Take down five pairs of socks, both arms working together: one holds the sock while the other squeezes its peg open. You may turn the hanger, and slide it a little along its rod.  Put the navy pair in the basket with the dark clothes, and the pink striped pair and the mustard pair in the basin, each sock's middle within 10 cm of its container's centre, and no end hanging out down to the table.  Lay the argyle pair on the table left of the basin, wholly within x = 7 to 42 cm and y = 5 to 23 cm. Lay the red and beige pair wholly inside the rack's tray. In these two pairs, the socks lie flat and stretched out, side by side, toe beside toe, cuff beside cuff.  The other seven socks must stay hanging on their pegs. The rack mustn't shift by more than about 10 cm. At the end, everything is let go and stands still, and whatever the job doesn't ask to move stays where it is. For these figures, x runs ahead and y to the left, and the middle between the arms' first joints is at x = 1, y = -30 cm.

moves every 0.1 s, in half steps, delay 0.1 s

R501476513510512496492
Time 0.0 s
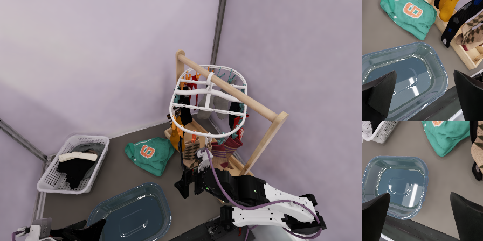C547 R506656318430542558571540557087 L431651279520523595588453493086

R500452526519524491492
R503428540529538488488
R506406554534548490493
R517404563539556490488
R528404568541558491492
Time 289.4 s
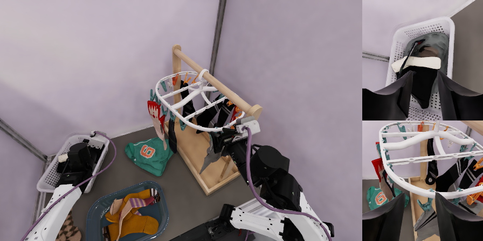C547 R535606340464493593593498536042 L394668357473536589586552505036

L580436479539518469500
L569448479533516473500
L576440478535518469500
L580434475537518468500
L568444476532516470500
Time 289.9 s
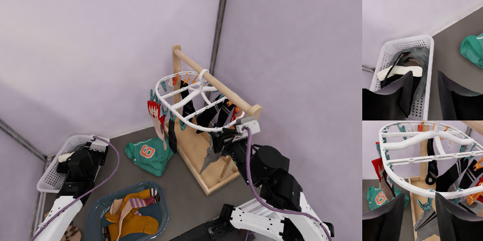C547 R535606340464493593593498536042 L405662355484525595592540505036

L574440472535518469500
L576436473537518468500
L567448474531516472500
L574442472534518471500
L575436471536520470500
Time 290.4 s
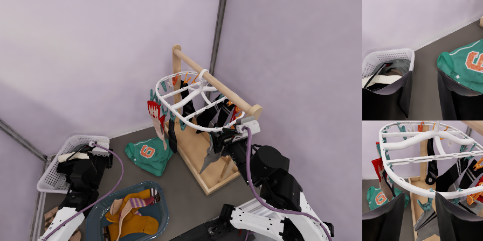C547 R535606340464493593593498536042 L419655351496510599597524502036

L564444472533518473500
L569440470534518471500
L573434470537518468500
L564444470533516473500
L569450475532514474500
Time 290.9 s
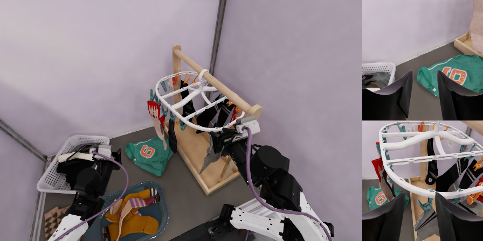C547 R535606340464493593593498536042 L434650348507494600599510493036

L569454481532510476500
L564460486528508479500
L571478495524508484506
L569496507520504489507
L580508511519504491505
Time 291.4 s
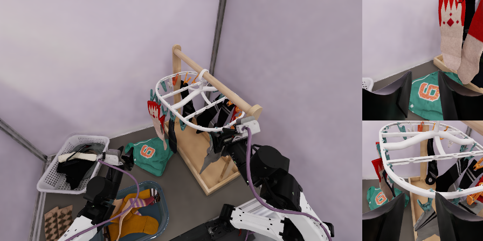C547 R535606340464493593593498536042 L447644347512479597599502488039

L583512513518504492505
L580504511520502493505
L575494512522500494500
L549476507521498496500
L551464508524500495505
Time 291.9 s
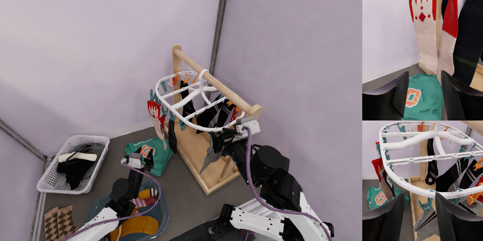C547 R535606340464493593593498536042 L467654350517474595599501483047

L554460510525500493500
L569466511525502493500
L560478507519502495500
L547480507517502496500
L534470506518500494500
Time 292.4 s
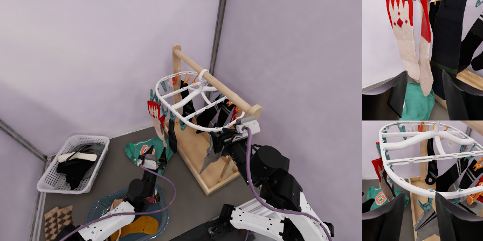C547 R535606340464493593593498536042 L479654353518466592598501482051

L534466506518500494500
L535474504514502497500
L530480502512502498500
L521480502512502498500
L519480501512502498500
